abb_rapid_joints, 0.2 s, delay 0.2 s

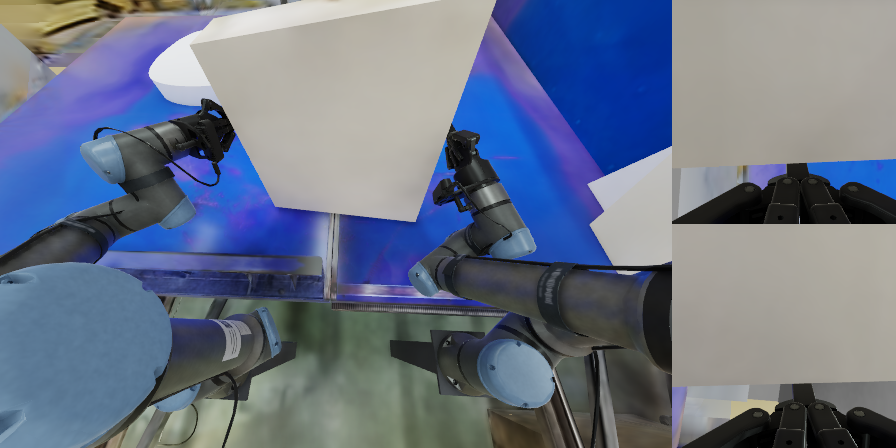R joints -52 -97 -144 72 71 -107, 511 -268 395, 95 26 19, -23 16 96, 0. L joints -60 -87 -126 0 37 109, 600 272 376, 81 -48 -33, -35 4 -93, 0. Camera 70 1 749, 47 2 -88, -1 -100 -3
T_ROB_R: MoveAbsJ [-52.5,-97.1,-144.2,72.4,71.3,-107.1], vmax, fine, tool0;
T_ROB_R: g_MoveTo 0.0;
T_ROB_L: MoveAbsJ [-59.7,-87.3,-125.7,-0.3,36.5,108.8], vmax, fine, tool0;
T_ROB_L: g_MoveTo 0.0;

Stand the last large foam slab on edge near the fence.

T_ROB_R: MoveAbsJ [-58.3,-96.5,-144.7,72.0,77.7,-105.9], vmax, fine, tool0;
T_ROB_L: MoveAbsJ [-64.0,-87.2,-126.0,3.1,39.6,105.3], vmax, fine, tool0;
T_ROB_L: g_MoveTo 0.1;
